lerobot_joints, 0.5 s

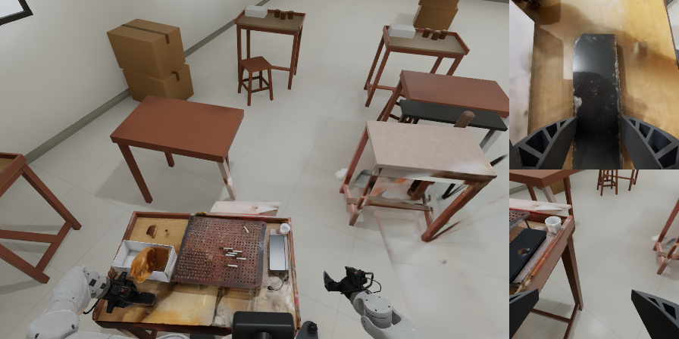R joints -6 21 -30 -133 73 8 -12, 359 -304 157, 78 23 -58, 26 -96 -3, 89. L joints 154 5 -108 -68 -17 -40 -44, 271 527 22, 11 -36 -93, -98 9 -15, 48. Camera -64 22 1205, 68 2 -74, 4 -100 2
{"right_j1.pos": -6.4, "right_j2.pos": 21.2, "right_j3.pos": -30.3, "right_j4.pos": -133.2, "right_j5.pos": 73.0, "right_j6.pos": 8.0, "right_j7.pos": -11.5, "right_grip.pos": 99, "left_j1.pos": 153.7, "left_j2.pos": 5.4, "left_j3.pos": -108.3, "left_j4.pos": -67.7, "left_j5.pos": -16.8, "left_j6.pos": -40.2, "left_j7.pos": -43.9, "left_grip.pos": 54}

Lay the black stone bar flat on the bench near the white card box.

{"right_j1.pos": -6.4, "right_j2.pos": 21.2, "right_j3.pos": -30.3, "right_j4.pos": -133.2, "right_j5.pos": 73.0, "right_j6.pos": 8.0, "right_j7.pos": -11.5, "right_grip.pos": 99, "left_j1.pos": 151.8, "left_j2.pos": 3.0, "left_j3.pos": -108.6, "left_j4.pos": -68.4, "left_j5.pos": -14.9, "left_j6.pos": -40.0, "left_j7.pos": -45.5, "left_grip.pos": 6}
